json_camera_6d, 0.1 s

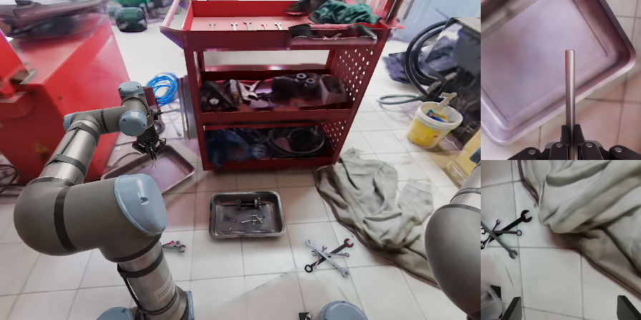R 683 222 747, -39 64 66, 92 25 30, 88. L -360 -16 999, -1 69 72, 98 -12 13, 9. Camera 959, 1 -69 -73
{"right": {"position": [0.683, 0.222, 0.747], "rotation": [-0.029, -0.727, 0.686, 0.921, 0.248, 0.302], "gripper": 0.088}, "left": {"position": [-0.360, -0.016, 0.999], "rotation": [-0.180, -0.711, 0.680, 0.984, -0.122, 0.134], "gripper": 0.009}}

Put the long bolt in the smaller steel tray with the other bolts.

{"right": {"position": [0.683, 0.222, 0.747], "rotation": [-0.028, -0.726, 0.687, 0.920, 0.249, 0.301], "gripper": 0.088}, "left": {"position": [-0.356, -0.015, 0.992], "rotation": [-0.202, -0.708, 0.677, 0.979, -0.137, 0.148], "gripper": 0.000}}
